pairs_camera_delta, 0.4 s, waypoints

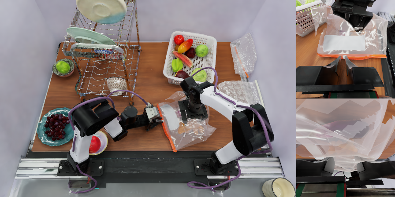R 214 110 968, 4 43 90, 99 -15 2, 63. L 61 106 999, 93 -15 34, 31 83 -46, 14. Camera 954, 1 -49 -87

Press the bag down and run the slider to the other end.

R: position x=-2 y=+1 z=+5 rotation rx=+0.0 ry=-0.6 rz=+0.5 grip=-1 | L: position x=+1 y=-5 z=+7 rotation rx=-1.1 ry=+0.1 rz=+2.9 grip=-1
